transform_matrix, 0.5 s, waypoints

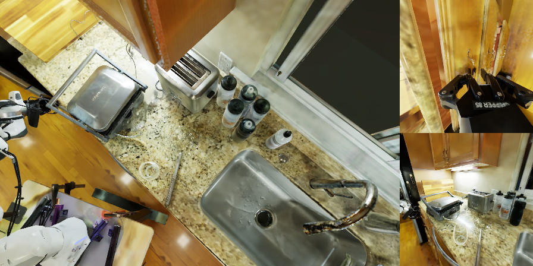R 542 485 -130, 61 -25 -75, -69 29 -66, 31. Camera 388 -459 1001, 23 8 -97, 34 -94 0
matrix: -0.386 -0.691 0.611 0.542 -0.923 0.289 -0.255 0.485 -0.001 -0.662 -0.749 -0.130; gripper: 0.031

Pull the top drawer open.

matrix: -0.380 -0.691 0.615 0.545 -0.925 0.281 -0.257 0.485 0.005 -0.666 -0.746 -0.128
